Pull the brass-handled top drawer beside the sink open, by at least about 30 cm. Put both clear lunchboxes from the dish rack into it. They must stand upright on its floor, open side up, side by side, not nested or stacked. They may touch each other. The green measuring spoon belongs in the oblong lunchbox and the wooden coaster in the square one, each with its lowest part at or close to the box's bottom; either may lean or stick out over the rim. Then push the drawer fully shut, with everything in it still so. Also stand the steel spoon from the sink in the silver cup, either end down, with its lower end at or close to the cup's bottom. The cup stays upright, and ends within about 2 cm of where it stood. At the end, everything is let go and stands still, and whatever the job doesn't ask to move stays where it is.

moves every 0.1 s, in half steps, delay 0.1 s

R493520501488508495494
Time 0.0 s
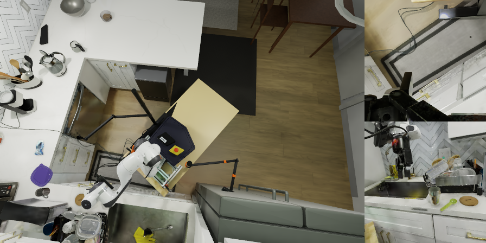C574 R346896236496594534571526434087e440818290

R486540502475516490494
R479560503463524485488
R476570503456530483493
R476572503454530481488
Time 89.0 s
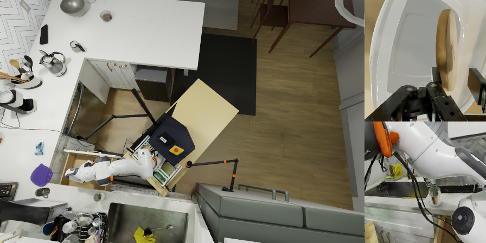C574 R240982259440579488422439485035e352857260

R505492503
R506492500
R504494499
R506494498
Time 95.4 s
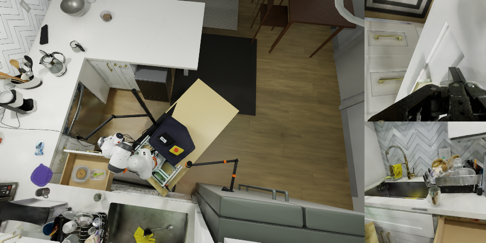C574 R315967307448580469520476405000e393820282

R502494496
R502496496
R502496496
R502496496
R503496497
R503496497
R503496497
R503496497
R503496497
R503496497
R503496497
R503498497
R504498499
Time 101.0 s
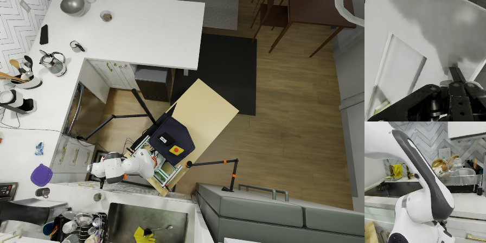C574 R306964220473554420530426440000e381826264

R493530453501500489500
R494530457501500489500
R494530460499500490500
R494528463499498490500
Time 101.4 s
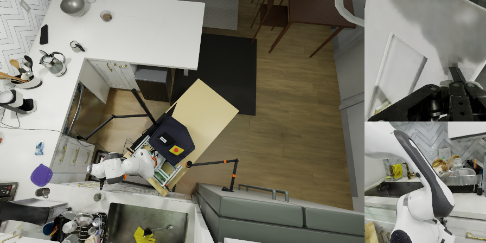C574 R306964218474555421530426439000e381826263

R496528461499498490500
R497528463499498490500
R496528461499498490500
R497528463498498491500
R497526463498498491500
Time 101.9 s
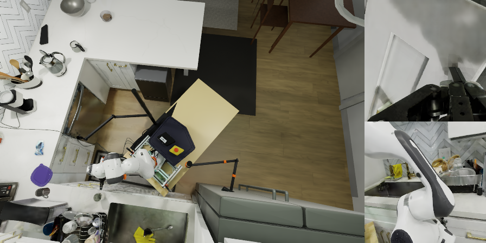C574 R305965218474555421528426439000e381826263

R500500500500500500500
hold
R501498502
hold
R517490525
R533482550502500499500
R549474574503498497500
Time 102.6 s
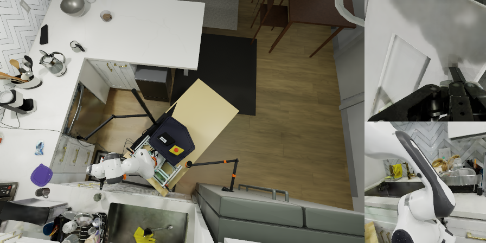C574 R305965219473556421528426438000e381826263

R550474573
R572452573514496488514
R593432567523494477510
R608414563532492470519
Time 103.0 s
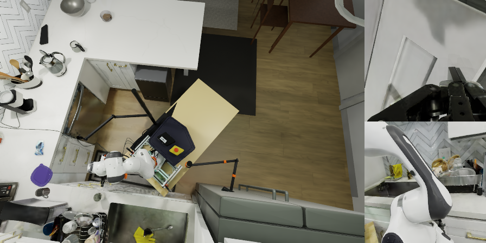C574 R309963226476560423527428436007e386824266

R615396559538494467507
R621394548540494470518
R626400538542494472509
R629416523539494474514
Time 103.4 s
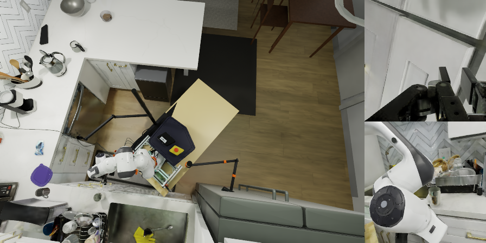C574 R322951232493576435518437424024e407816274

R628430516538496477507
R620448507535496480510
R615462501531496481500
R596474504527498485500
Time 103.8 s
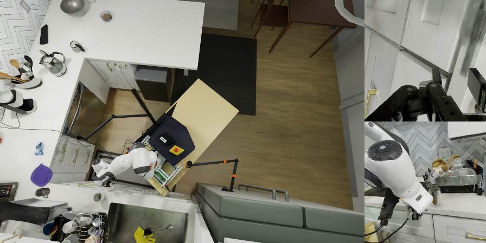C574 R337938229505586449514449415037e430815280

R588484497525498486500
R584488493526500488500
R585490485525500489500
R584492477525500492500
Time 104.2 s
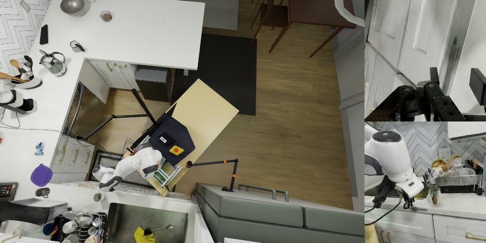C574 R349934222512590457512456411039e441817280

R584492472523498493500
R583492470523498493500
R566496485520498496500
R562496483520500496500
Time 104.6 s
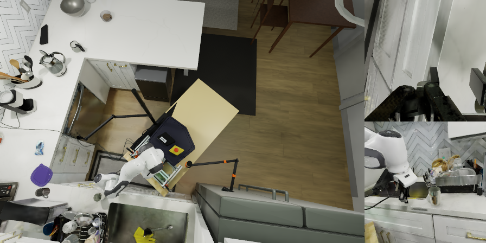C574 R360932212517592465511463408039e447819281

R561494481520500496500
R566492472522500494500e533512498
R553490478519500494500e527510495
R552486471517500496500
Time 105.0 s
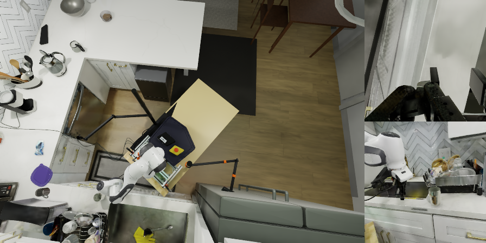C574 R370932205519594472511469405039e450820281

R552484465516500494500
R560482456518500493500
R549486465515502492500
R549486462515502492500
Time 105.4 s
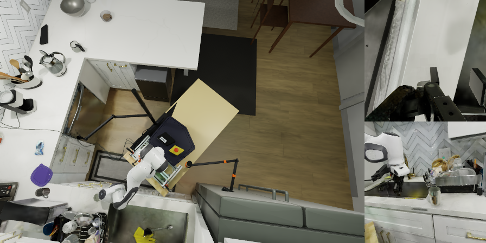C574 R378929198522595479512476404039e452821280

R551488458516502491500
R556490449518502490500
R544494456515502490500
R544498453515500490500
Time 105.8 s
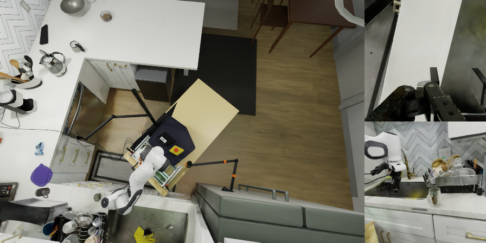C574 R387927190523596485512482402039e452821280

R546502452516502488500
R552502444518502487500
R538504459515502490500
R538508456515500490500
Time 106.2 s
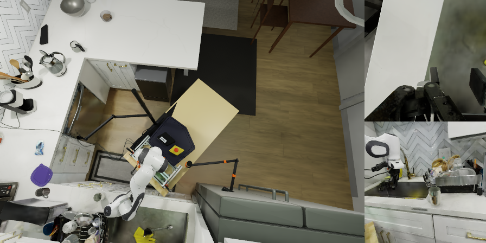C574 R396926181525596490512487402039e449820277

R540514455516500488500
R543518452516502488500
R547526448518502490500
R546534446516500491500
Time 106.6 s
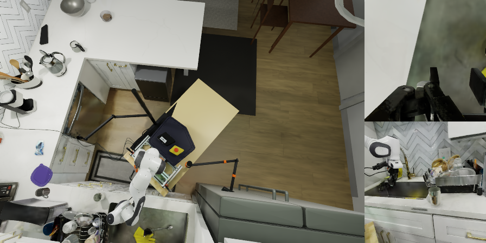C574 R405927173529595494512490401039e444818272

R538538449516500494500
R530550450514500495500
R528558449514500495500
R523562453512500495500
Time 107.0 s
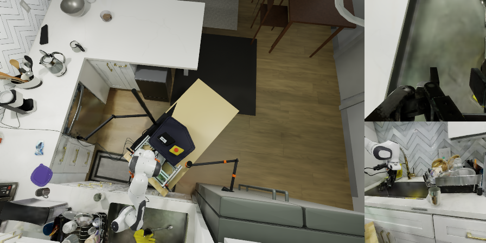C574 R415932165533595499512495401039e436817265

R522570455510500496500
R520576456510500496500
R520580456507500496500
R521586458506500495500
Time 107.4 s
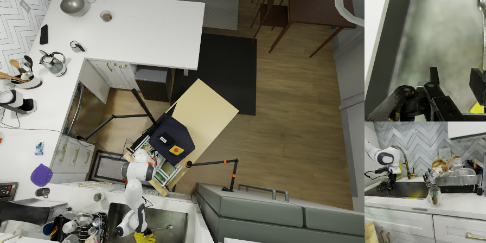C574 R422941158534594502512498401039e424817257

R521590458506500495500
R524594461506500495500
R516576467505500496500
R515578468
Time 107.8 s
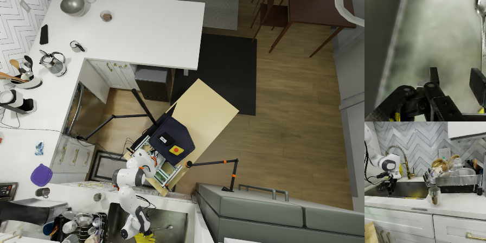C574 R429953152536593503512499401039e408821246

R512582468
R514590467
R509578474
R512580471503500500500
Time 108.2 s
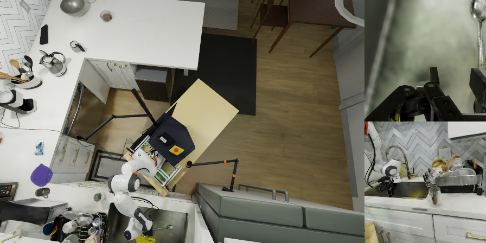C574 R434962148536593503512499401039e400827238

R512584465
R512586463
R517590456503500500500
R522590452
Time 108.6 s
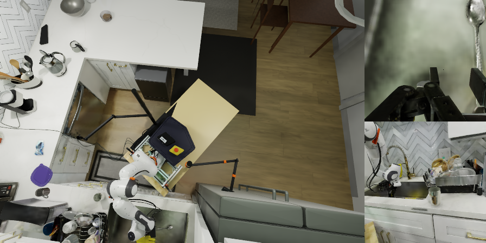C574 R439971143537593503511499401039e396834229

R511576458
R507568457
R501558459
R497550460
